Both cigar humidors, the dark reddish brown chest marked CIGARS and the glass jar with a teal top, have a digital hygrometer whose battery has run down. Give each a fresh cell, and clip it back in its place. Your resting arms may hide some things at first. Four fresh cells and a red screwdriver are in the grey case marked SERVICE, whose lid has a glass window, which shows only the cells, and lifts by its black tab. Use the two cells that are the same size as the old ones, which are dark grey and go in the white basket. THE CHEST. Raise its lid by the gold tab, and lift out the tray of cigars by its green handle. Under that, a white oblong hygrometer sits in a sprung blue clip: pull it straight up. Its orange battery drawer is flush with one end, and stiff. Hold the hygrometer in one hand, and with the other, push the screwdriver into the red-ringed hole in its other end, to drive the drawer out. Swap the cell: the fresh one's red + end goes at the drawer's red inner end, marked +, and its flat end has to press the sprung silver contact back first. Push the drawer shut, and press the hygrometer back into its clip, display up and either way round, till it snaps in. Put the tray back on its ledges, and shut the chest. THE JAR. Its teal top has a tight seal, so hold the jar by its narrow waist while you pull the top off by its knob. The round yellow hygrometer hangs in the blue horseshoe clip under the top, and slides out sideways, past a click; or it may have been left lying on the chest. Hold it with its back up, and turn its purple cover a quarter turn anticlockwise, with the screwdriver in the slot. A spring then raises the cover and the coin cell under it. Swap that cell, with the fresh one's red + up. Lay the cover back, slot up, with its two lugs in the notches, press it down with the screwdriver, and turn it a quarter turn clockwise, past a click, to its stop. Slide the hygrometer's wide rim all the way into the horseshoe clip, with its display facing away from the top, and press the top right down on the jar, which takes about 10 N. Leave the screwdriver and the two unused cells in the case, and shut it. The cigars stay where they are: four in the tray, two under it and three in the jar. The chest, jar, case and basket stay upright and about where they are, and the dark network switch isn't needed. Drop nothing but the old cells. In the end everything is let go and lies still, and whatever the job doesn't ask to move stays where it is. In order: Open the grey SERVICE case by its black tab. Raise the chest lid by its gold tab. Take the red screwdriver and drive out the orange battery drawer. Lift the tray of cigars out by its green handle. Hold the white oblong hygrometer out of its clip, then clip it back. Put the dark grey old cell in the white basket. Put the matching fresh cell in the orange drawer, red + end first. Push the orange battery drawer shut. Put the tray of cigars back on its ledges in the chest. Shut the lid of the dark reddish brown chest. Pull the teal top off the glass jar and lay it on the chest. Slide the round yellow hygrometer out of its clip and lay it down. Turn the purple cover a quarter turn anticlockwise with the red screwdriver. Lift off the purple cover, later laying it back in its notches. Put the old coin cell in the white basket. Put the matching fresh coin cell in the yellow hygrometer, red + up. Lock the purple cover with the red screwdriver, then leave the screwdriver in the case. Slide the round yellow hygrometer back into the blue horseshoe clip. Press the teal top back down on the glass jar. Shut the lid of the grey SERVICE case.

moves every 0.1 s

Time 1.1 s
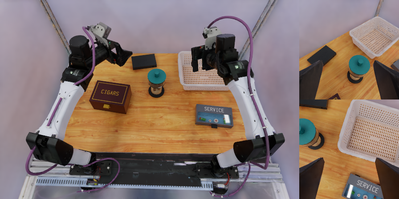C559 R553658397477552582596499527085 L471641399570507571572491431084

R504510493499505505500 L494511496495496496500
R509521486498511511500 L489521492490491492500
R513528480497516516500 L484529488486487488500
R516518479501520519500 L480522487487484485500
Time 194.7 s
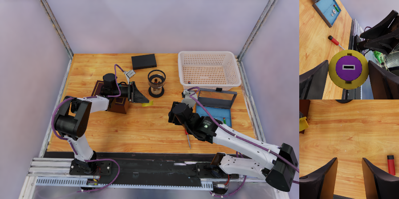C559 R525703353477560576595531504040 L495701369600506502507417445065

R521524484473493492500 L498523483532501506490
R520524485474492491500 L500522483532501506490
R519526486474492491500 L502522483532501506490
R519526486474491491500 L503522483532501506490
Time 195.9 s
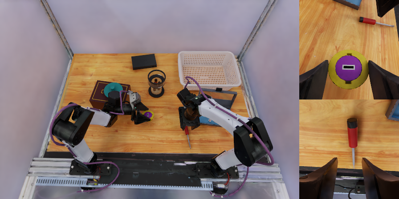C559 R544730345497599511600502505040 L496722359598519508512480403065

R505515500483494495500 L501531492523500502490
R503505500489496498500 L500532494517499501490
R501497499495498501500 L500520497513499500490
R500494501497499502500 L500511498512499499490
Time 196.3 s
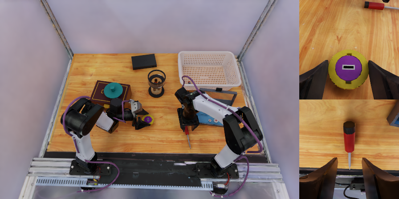C559 R545734344501600501600499509040 L496733358597521511513490401065

R499495502498500502500 L501506498510500498490
R500495502 L500509496508501499490
R499496502 L499512493505501500490
R500498501 L499507493505501500490
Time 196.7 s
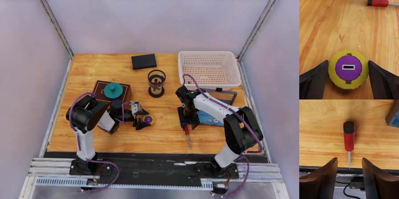C559 R545732345500600501600500509040 L496736359597520512513493401065

L499505492505501500490
L498507492504500500490
L498507491
L497509490501500502490
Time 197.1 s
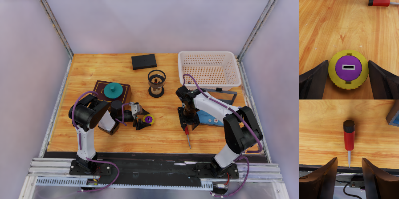C559 R545732345500600499600500509040 L496736359598518512513496401065

L496511489499500503490
L496512488498500503490
L496512488498500503490
L496512488498500503490
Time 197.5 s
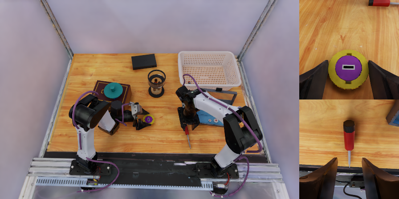C559 R545733345500600499600500509040 L497736359598518512513496401065

L496512488498500503490
L496512488497500503490
L496512489497500503490
L496512490496500503490
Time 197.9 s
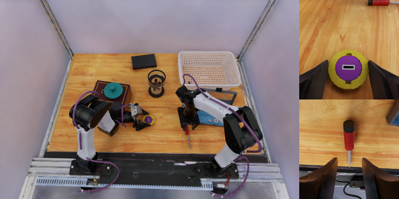C559 R545733345500600499600500509040 L496736359598518513513499401065

L497512491495500504490
L497512492494500504490
L497511493494500503490
L497511493494500503490
L497511493494500503490
R500508501 L497511493494500503490
R501515501 L497511493494500503490
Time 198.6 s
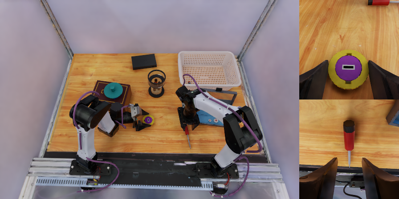C559 R545733345500600499600500509040 L496736358598517514514500401065

R501517501 L497511493493500503490
R502519499 L497512493493500503490
R503519496 L497512493493500503490
R503518496 L497511493493500503490
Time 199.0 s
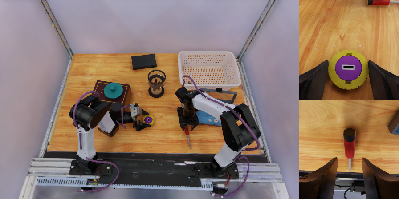C559 R545737346499600500600501508040 L496736358598517514514501401065

R503516496 L497512493493500503490
R502515497 L497512493493500503490
R502515497 L497511493493500503490
R502515497 L497512493493500503490
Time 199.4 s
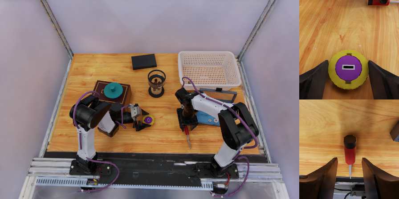C559 R544740347499600500600501508040 L496736358598517514514501401065

R502513496 L497512493493500503490
R503510496 L497512493493500503490
R503508494 L497512493493500503490
R504507494 L497512493493500503490
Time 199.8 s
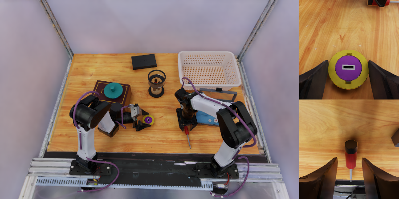C559 R544741347499600500600501508040 L496736358598517514514501401065

R504507493 L497512493493500504490
R504506493 L497512493493500504490
R504505493 L497511493493500503490
R502503496 L498511493493500503490
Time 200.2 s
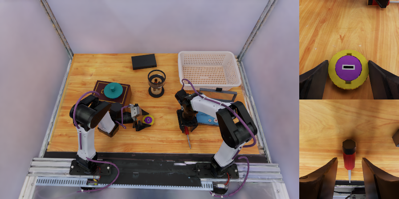C559 R545742346500600499600500508040 L496736358598517514514501401065

R501501499 L498511493493500503490
L498511493493500503490
L497511493493500503490
L497511493493500503490
R500500500500500500460 L497511493493500503490
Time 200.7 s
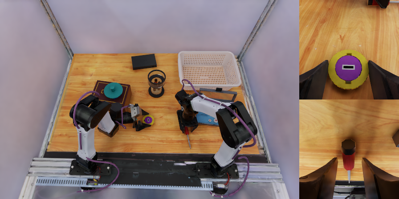C559 R545743346500600499600500509033 L496736358598517514514501401065

R500500500500500500460 L498511493493500503490
R499500500500500500474 L497511493493500503490
R500500500500500500483 L497511493493500503490
R500500500500500500483 L497511493493500503490
R499500500500500500483 L497511493493501503490
R500490500 L497511493493501503490
R500480500 L497511493493500503490
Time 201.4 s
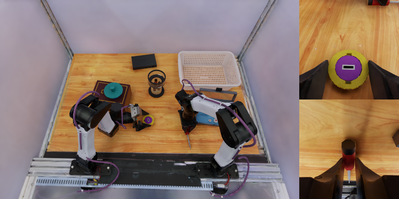C559 R545742345500600499600500509017 L496736358598517514514501401065

R499470501 L498511493493500503490
R498461502 L498511493493500503490
R494456504510500502490 L497511493493500503490
R491456503517500503490 L497511493493500503490
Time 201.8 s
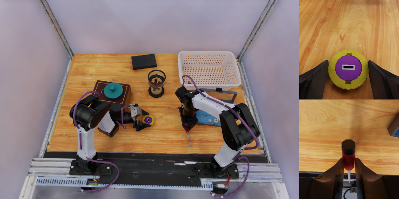C559 R544735347499600502600501509017 L496736358598517514514501401065

R487457503523500503490 L497511493493500503490
R483460504526500503490 L497511493493500503490
R482466504526501502490 L497511493493500503490
R480469508527502501490 L497511493493500503490
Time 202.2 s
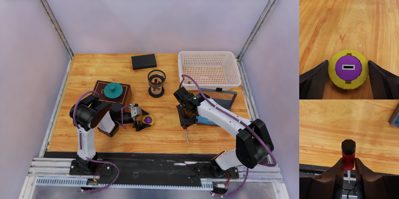C559 R539723347494597523599503514017 L496736358598517514514501401065

R476469513529503502490 L497511493493500503490
R472467516531504503490 L497511493493500503490
R470467518532505505490 L497511493493500503490
R468466520532506505490 L497511493493501503490
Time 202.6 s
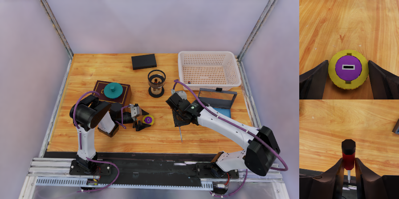C559 R531717348492590543599501517017 L496736358598517514514501401065

R467466521533506506490 L497511493493501503490
R465465522534506507490 L497511493493500503490
R463465523535506508490 L498511493493500503490
R463465523535506509490 L498511494493500503490
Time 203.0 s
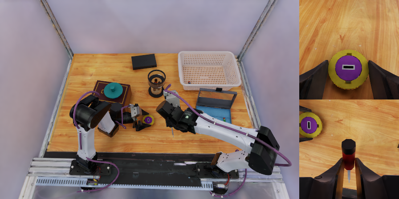C559 R519710351487574567598499520017 L496736358598517514514501401065

R463468523535506509490 L497511493493500503490
R463471523534506509490 L497511493493501503490
R463475521534506509490 L497511494493500503490
R464475520534505509490 L498511493493500503490
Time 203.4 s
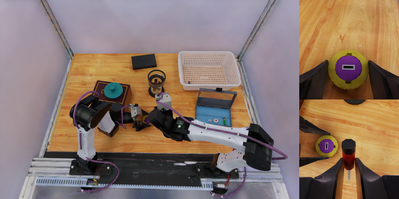C559 R510707354484556582598499520017 L496736358598517514514501401065

R466475518534504509490 L498511493493500503490
R468475516533504510490 L498511493493500503490
R471475514531504510490 L497511493493500503490
R474475511529504511490 L497511493493500503490
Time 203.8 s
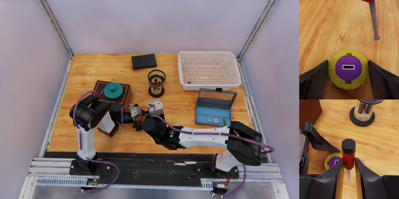C559 R500708358482533593598494521017 L496736358598517514514501401065

R478476509526504512490 L497511493493501503490
R482477506524504512490 L498511493493501503490
R486480504520504512490 L498511493493501503490
R490482501516503512490 L498511494493500503490
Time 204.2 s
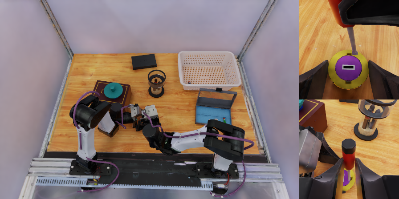C559 R494709361480511597598492520017 L496736358598517514514501401065

R494482500512503511490 L498511493493500503490
R497484498508503510490 L498511494493500503490
R498488497506502509490 L498511494493501503490
R499494496504502507490 L497511494493500503490
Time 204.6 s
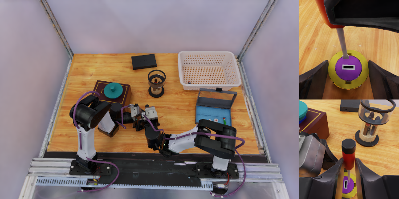C559 R493707362481504598598495519017 L496736358598517514514501401065

R499499496503501506490 L498511493493500503490
R499499496502501505490 L498511493493500503490
R499496495502501505490 L498511494493500503490
R499494496501501505490 L497511494493501503490
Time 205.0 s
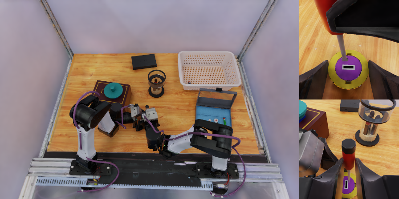C559 R493709362482502598598496518017 L496736358598517514514501401065

R499494495501501504490 L497511493493501503490
R499495495501500504490 L498511493493500503490
R499495495501500504490 L498511493493500503490
R499495496501500503490 L497511493493500503490
